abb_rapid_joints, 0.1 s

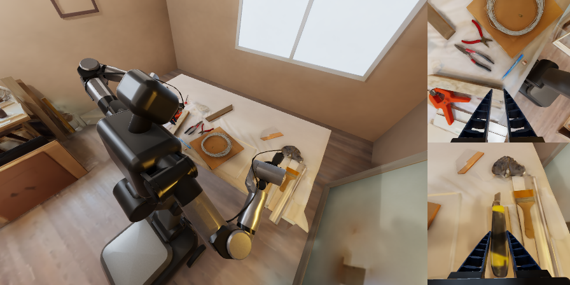R joints -3 -62 -15 -116 122 -73 102, 422 -402 74, 59 6 -81, 9 -100 -1, 34. L joints -72 111 -62 -139 -74 -56 -88, 276 237 139, 22 -26 -94, -76 -65 0, 23. Camera -95 -485 825, 47 46 -76, 70 -71 0
T_ROB_R: MoveAbsJ [-2.7,-62.4,-15.2,-115.9,121.8,-72.6,102.3], vmax, fine, tool0;
T_ROB_R: g_MoveTo 34.3;
T_ROB_L: MoveAbsJ [-71.9,110.9,-61.7,-139.4,-74.4,-56.1,-88.5], vmax, fine, tool0;
T_ROB_L: g_MoveTo 23.3;

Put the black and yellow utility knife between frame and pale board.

T_ROB_R: MoveAbsJ [-1.7,-59.7,-10.4,-129.5,130.1,-77.5,114.5], vmax, fine, tool0;
T_ROB_R: g_MoveTo 0.0;
T_ROB_L: g_MoveTo 24.3;
